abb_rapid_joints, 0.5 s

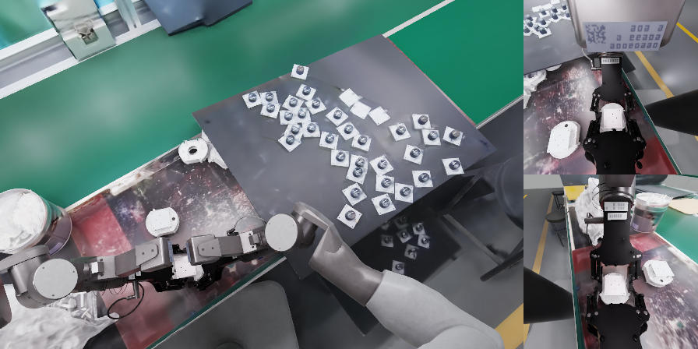R joints -1 43 -36 -111 5 14 50, 248 -4 24, 0 82 -57, 100 0 0, 70. L joints -57 56 96 -123 -39 29 -19, 248 5 50, 0 -68 -73, -100 1 0, 49. Camera 126 -125 785, 37 -10 -93, -23 -97 1
T_ROB_R: MoveAbsJ [-1.3,43.3,-36.5,-111.5,4.9,13.7,50.0], vmax, fine, tool0;
T_ROB_R: g_MoveTo 69.5;
T_ROB_L: MoveAbsJ [-56.7,56.2,95.6,-123.2,-39.1,28.6,-19.4], vmax, fine, tool0;
T_ROB_L: g_MoveTo 49.3;

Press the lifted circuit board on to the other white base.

T_ROB_R: MoveAbsJ [-2.6,49.8,-30.5,-116.3,10.7,14.7,52.5], vmax, fine, tool0;
T_ROB_R: g_MoveTo 70.2;
T_ROB_L: MoveAbsJ [-61.2,61.5,92.2,-129.3,-43.1,32.2,-23.0], vmax, fine, tool0;
T_ROB_L: g_MoveTo 52.2;
